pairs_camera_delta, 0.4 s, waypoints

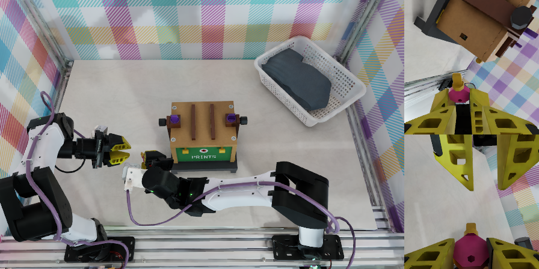R -160 74 878, -55 -45 70, 25 -89 -38, 25. L -215 46 868, 90 7 43, 26 -88 -40, 21. Camera 967, -1 -50 -87

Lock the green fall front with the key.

R: rotation rx=+0.2 ry=-0.1 rz=+0.1 grip=-25 | L: position x=-2 y=+1 z=-2 rotation rx=-1.6 ry=+0.9 rz=-0.2 grip=+1
